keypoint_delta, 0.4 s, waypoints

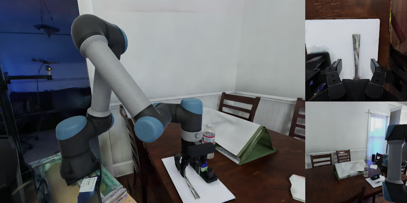R 138 403 444, 1 100 0, -97 1 -25, 56. Camera 485, -1 22 98, 100 5 0

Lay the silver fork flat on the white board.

done
